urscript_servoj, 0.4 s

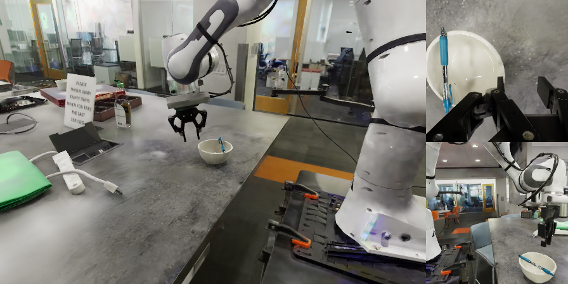R joints -13 26 1 -112 -11 131 51, 569 -144 103, -14 -9 -99, 82 55 -17, 45. Camera 145 624 461, 37 -84 -39, -91 -42 3
servoj([-0.2315, 0.4564, 0.0236, -1.9569, -0.1944, 2.2942, 0.8817])
rq_move(124)

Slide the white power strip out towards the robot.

servoj([-0.1583, 0.4130, 0.1319, -2.0153, -0.2481, 2.4130, 0.6672])
rq_move(70)
